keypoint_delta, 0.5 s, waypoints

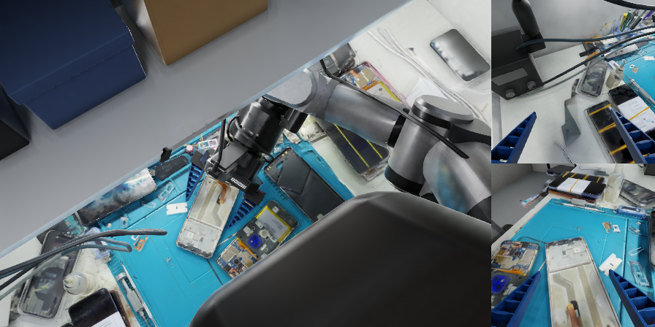R -68 779 171, -48 53 -70, -83 -1 56, 93. L -402 638 -136, -15 56 81, 98 1 17, 101. Camera 793, 0 95 32, 100 0 0

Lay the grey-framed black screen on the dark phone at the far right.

R500519499478500516523500485
